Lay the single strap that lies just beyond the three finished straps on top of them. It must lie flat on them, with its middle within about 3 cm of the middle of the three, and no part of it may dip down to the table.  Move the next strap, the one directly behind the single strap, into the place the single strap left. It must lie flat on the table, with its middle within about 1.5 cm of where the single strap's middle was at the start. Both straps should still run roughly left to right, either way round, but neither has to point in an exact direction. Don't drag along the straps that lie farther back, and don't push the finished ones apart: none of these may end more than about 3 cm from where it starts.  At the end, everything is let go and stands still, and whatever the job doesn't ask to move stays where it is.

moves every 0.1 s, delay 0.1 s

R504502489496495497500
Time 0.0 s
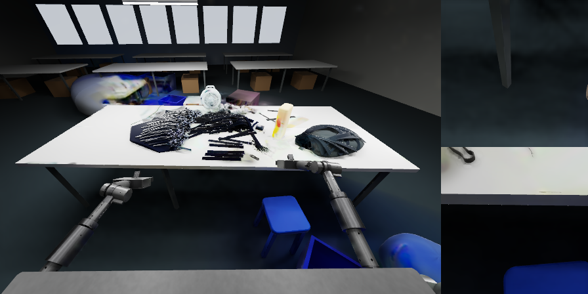C538 R593660418497565576600504500078e603626270 L384674399501567575600499500078e380627251 E500537

R513503478491490494500 L497502498
R516504475490488494500 L497502498
R516503476491488493500
R515504475490489493500
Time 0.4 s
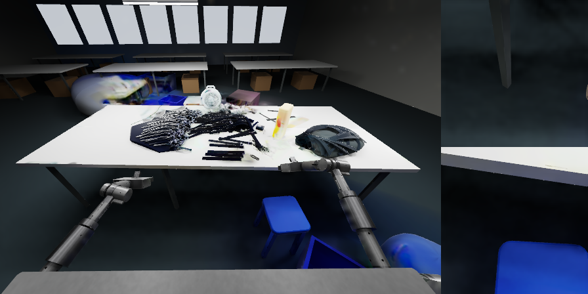C538 R596662408490575565598498518078e610625270 L384674399501567575600499500078e380627251 E500537

R515503475490489493500
R515503476491488493500
R515503476490488493500
R515503475490488493500
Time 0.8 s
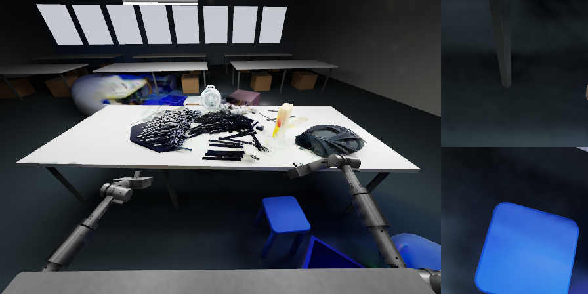C538 R600664397487586550593493537078e619622271 L384674399501567575600499500078e380627251 E500537

R515503476491488494500
R515503476490489494500
R515503475490489493500
R515503476491488493500
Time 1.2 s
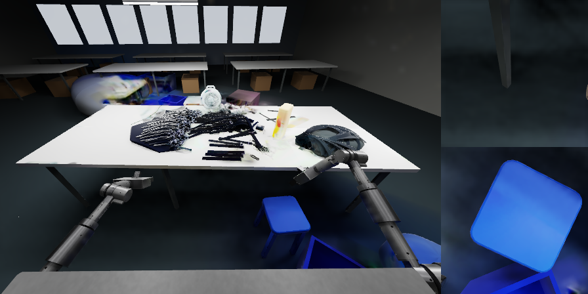C538 R604666386487593534583492555078e626620274 L384674399501567575600499500078e380627251 E500537

R515503476491488493500
R514503476490488493500
R514503476490488493500
R510501487495494496500
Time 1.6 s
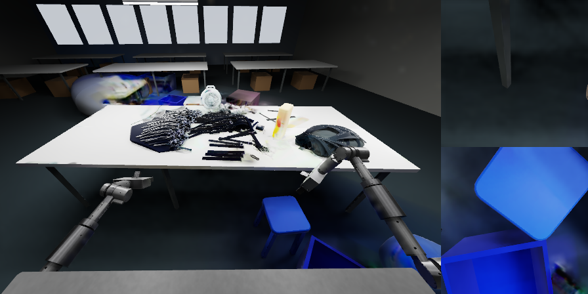C538 R608668375491598517570494571078e632617276 L384674399501567575600499500078e380627251 E500537

R510501489496495497500
R510502484494492496500
R510501485494493495500
R508500492497496497500
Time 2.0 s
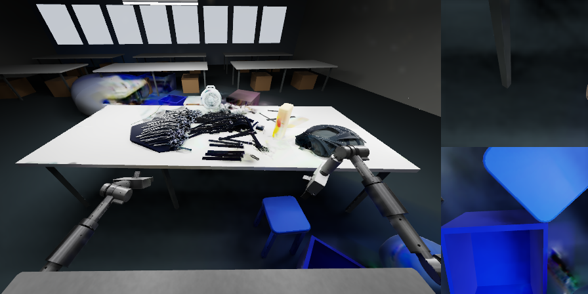C538 R611669369494599508563497577078e634615277 L384674399501567575600499500078e380627251 E500537

R507500494498497498500
R507500492497496497500
R507500493498496497500
R506500495498497498500
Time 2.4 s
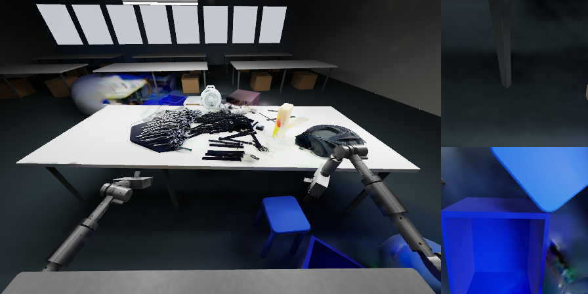C538 R612669366496600504559499581078e636614278 L384674399501567575600499500078e380627251 E500537

R506500495498498498500
R506500495499498498500
R506500495499498498500
R506500495498498498500
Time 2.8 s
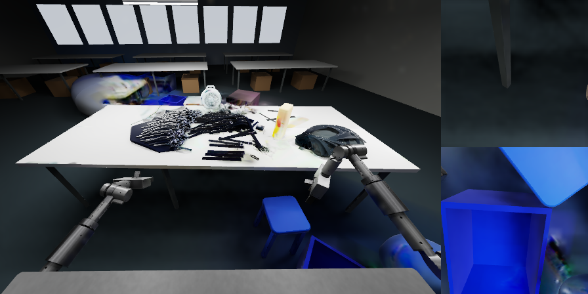C538 R613670364498600501556500583078e636614278 L384674399501567575600499500078e380627251 E500537

R505500497
R505500499
R504499500
R504499500
R504499500
R504499500
R503500500
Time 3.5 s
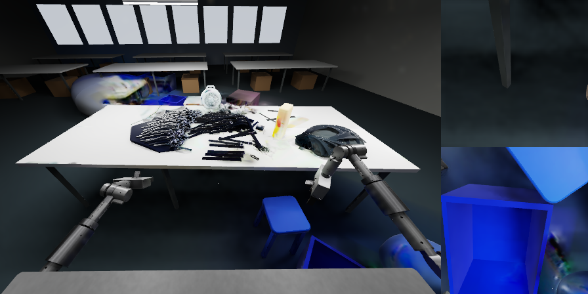C538 R614670363499600500555501583078e637614278 L384674399501567575600499500078e380627251 E500537

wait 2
B505500503
B510500505
B515500508
B518500509
B518500510
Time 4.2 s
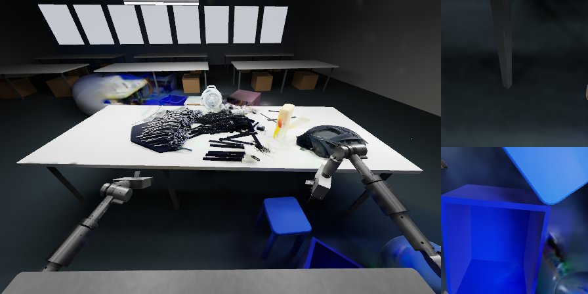C538 R614670363499600500555501584078e637614278 L384674399501567575600499500078e380627251 E500537

B518500510
B518501510
B518501510
B518501510
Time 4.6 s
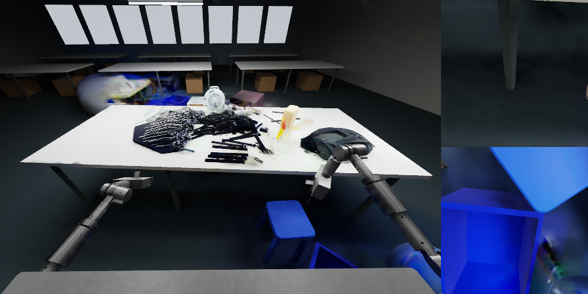C538 R614670363499600500555501584078e637614278 L384674399501567575600499500078e380627251 E500537

B519501510
B519501510
B519501510
B518501510
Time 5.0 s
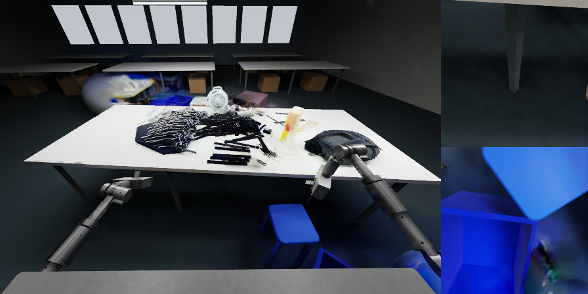C538 R614670363499600500555501584078e637614278 L384674399501567575600499500078e380627251 E500537

B518501510
B518501510
B518501510
B519501510
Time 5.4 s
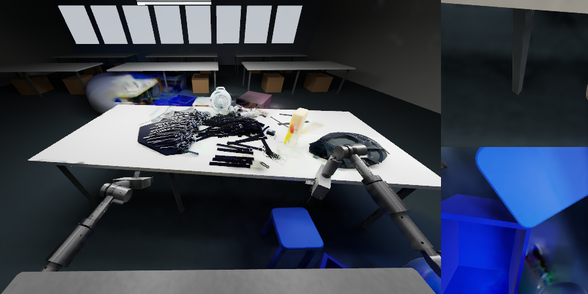C538 R614670363499600500555501584078e637614278 L384674399501567575600499500078e380627251 E500537

B519501510
B519501510
B518501510
B518501509
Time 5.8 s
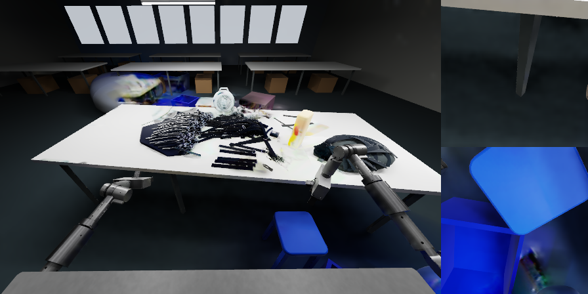C538 R614670363499600500555501584078e637614278 L384674399501567575600499500078e380627251 E500537

B518501510
B518501510
B519501510
B519501510
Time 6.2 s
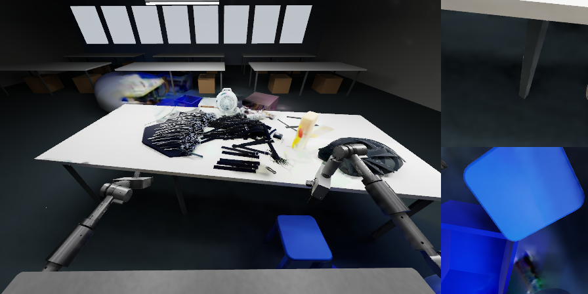C538 R614670363499600500555501584078e637614278 L384674399501567575600499500078e380627251 E500537

B519501510
B518501510
B518501510
B518501510
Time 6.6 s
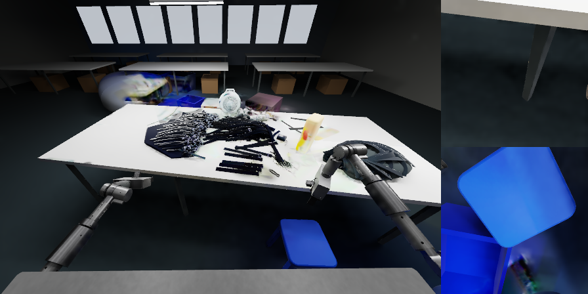C538 R614670363499600500555501584078e637614278 L384674399501567575600499500078e380627251 E500537

B518501510
B519501510
B519501510
B519501510
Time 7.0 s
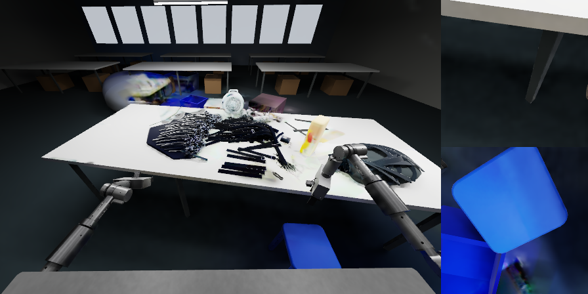C538 R614670363499600500555501584078e637614278 L384674399501567575600499500078e380627251 E500537

B519501510
B518501510
B518501510
B518501510
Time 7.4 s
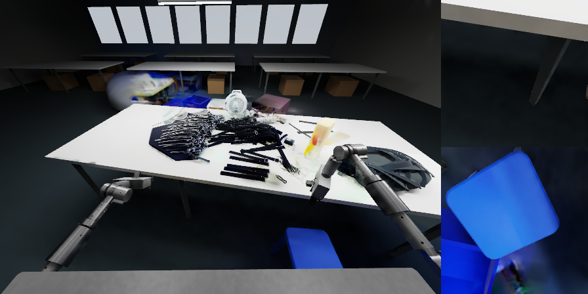C538 R614670363499600500555501584078e637614278 L384674399501567575600499500078e380627251 E500537

B518501510
B519501510
B519501510
B519501510
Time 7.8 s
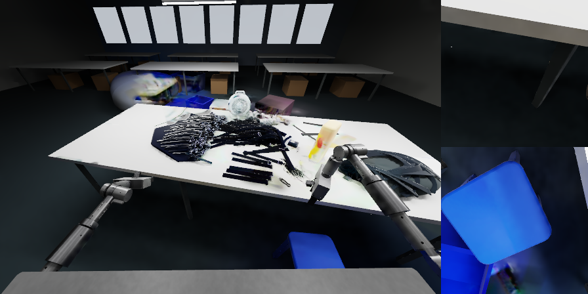C538 R614670363499600500555501584078e637614278 L384674399501567575600499500078e380627251 E500537

B519501510
B518501510
B518501510
B518501510
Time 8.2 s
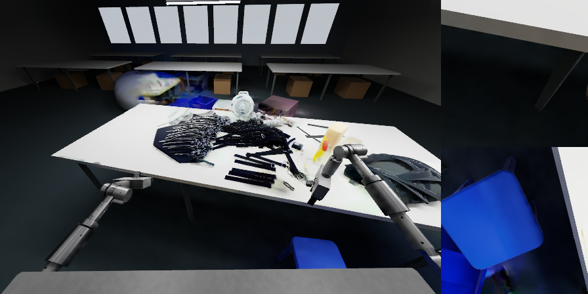C538 R614670363499600500555501584078e637614278 L384674399501567575600499500078e380627251 E500537

B518500510
B519500510
B519501510
B519501510
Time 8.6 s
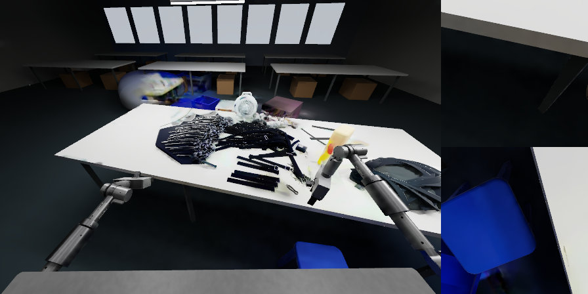C538 R614670363499600500555501584078e637614278 L384674399501567575600499500078e380627251 E500537

B519501510
B519501510
B518501510
B518501510
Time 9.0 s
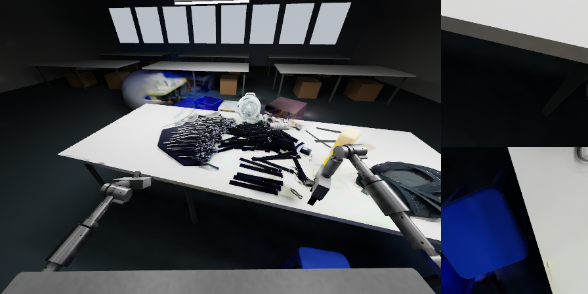C538 R614670363499600500555501584078e637614278 L384674399501567575600499500078e380627251 E500537

B518501510
B519501510
B519501510
B519501510
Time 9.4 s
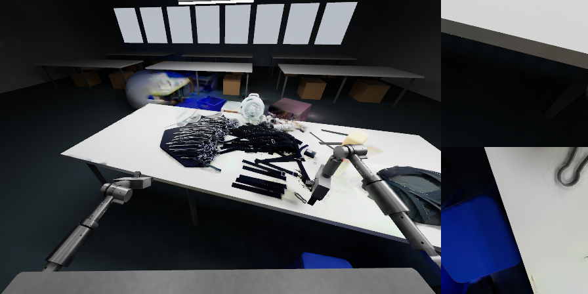C538 R614670363499600500555501584078e637614278 L384674399501567575600499500078e380627251 E500537

B519501510
B518501510
B518501510
B518501510
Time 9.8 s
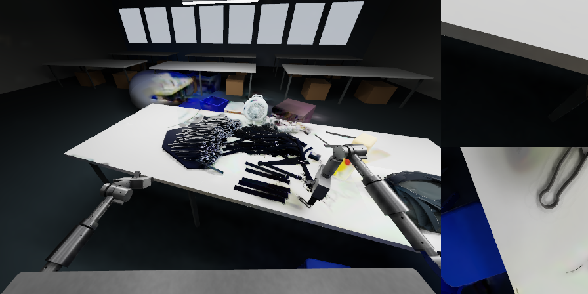C538 R614670363499600500555501584078e637614278 L384674399501567575600499500078e380627251 E500537

B519501510
B519500510
B519500510
B519501510
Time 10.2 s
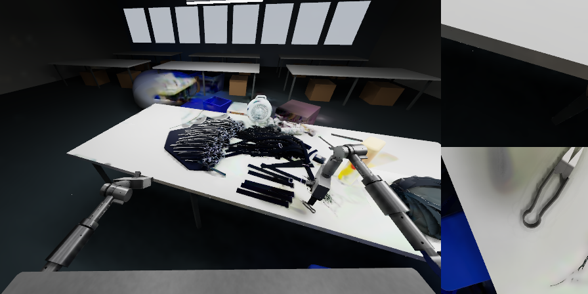C538 R614670363499600500555501584078e637614278 L384674399501567575600499500078e380627251 E500537

B518501510
B518501510
B518501510
B519501510
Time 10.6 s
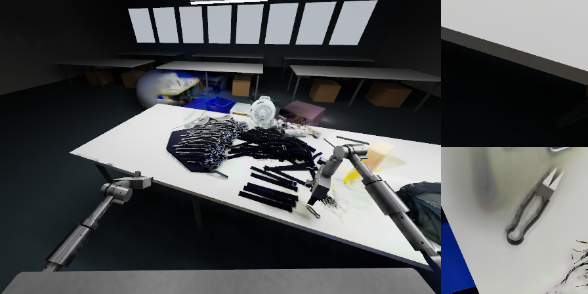C538 R614670363499600500555501584078e637614278 L384674399501567575600499500078e380627251 E500537

B519501510
B519501510
B519501510
B519501510
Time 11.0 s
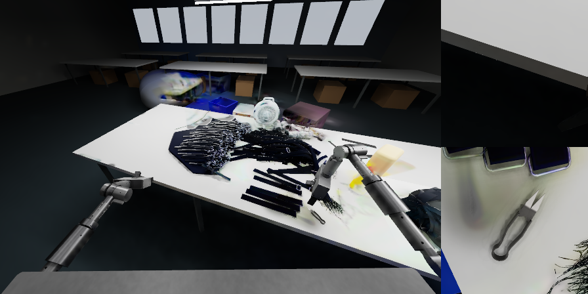C538 R614670363499600500555501584078e637614278 L384674399501567575600499500078e380627251 E500537

B519501510
B519500510
B518500510
B518500510
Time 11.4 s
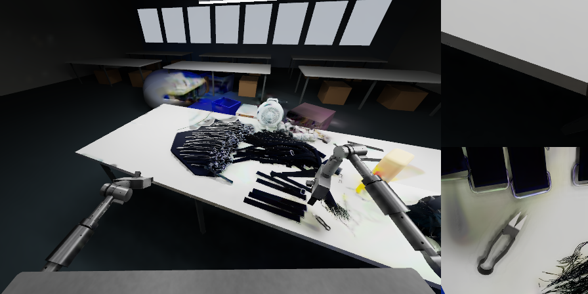C538 R614670363499600500555501584078e637614278 L384674399501567575600499500078e380627251 E500537

B518501510
B519501510
B519501510
B519501510
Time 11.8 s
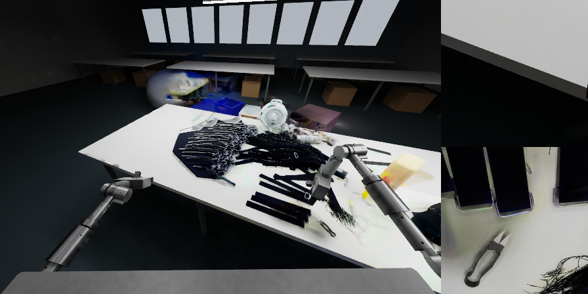C538 R614670363499600500555501584078e637614278 L384674399501567575600499500078e380627251 E500537

B519501510
B519501510
B519501510
B518501510
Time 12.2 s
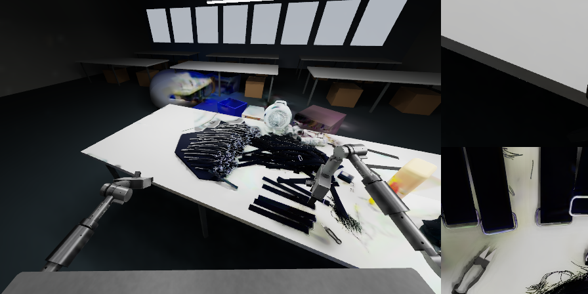C538 R614670363499600500555501584078e637614278 L384674399501567575600499500078e380627251 E500537

B518501510
B518500510
B519500510
B519500510
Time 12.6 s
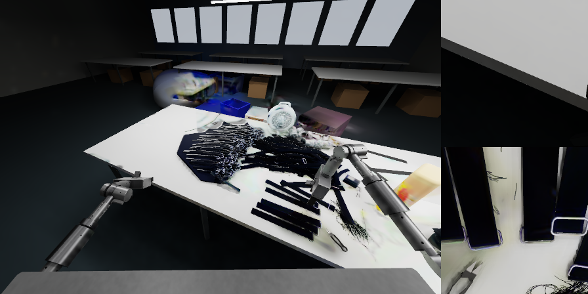C538 R614670363499600500555501584078e637614278 L384674399501567575600499500078e380627251 E500537

B519501510
B519501510
B519501510
B519501510
